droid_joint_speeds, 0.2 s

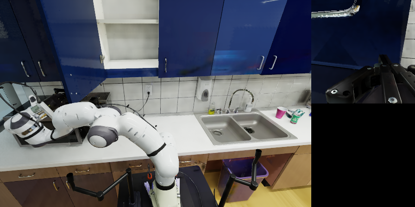R joints 83 43 -6 -63 -97 44 2, 330 495 783, 53 -79 33, 20 -26 -95, 0. Camera -518 126 1120, 87 -12 -47, -14 -99 0

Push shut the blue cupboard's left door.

[0.00, -0.35, 0.07, -0.47, 0.15, -0.05, 0.23, 1.00]
